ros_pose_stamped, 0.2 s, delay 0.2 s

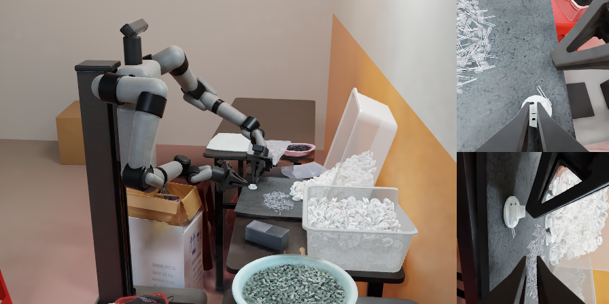R 360 47 49, 91 22 -36, 37 2 93, 9. L 397 97 41, -17 -75 -64, -99 15 9, 7. Camera 471 -1757 830, -9 94 -34, 100 9 0
right_pose: {position: {x: 0.3598, y: 0.0465, z: 0.0486}, orientation: {x: 0.533, y: 0.631, z: 0.455, w: 0.334}}
right_gripper: {position: 0.0086}
left_pose: {position: {x: 0.3971, y: 0.0970, z: 0.0408}, orientation: {x: 0.606, y: -0.674, z: 0.245, w: 0.343}}
left_gripper: {position: 0.0067}

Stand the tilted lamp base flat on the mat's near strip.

right_pose: {position: {x: 0.3642, y: 0.0289, z: 0.0656}, orientation: {x: 0.573, y: 0.602, z: 0.477, w: 0.287}}
left_pose: {position: {x: 0.4216, y: 0.0825, z: 0.0561}, orientation: {x: 0.626, y: -0.679, z: 0.224, w: 0.312}}
left_gripper: {position: 0.0210}
